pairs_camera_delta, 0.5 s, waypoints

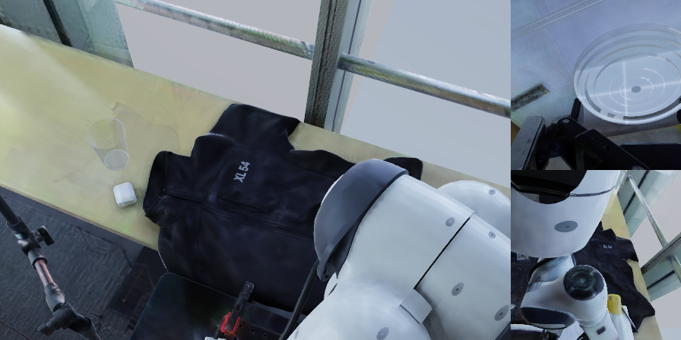R 324 225 1041, 20 26 94, -75 -58 32, 88. Camera 1036, 0 -53 -85

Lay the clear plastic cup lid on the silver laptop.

position x=-2 y=+0 z=+0 rotation rx=+0.0 ry=-0.3 rz=-0.4 grip=+3
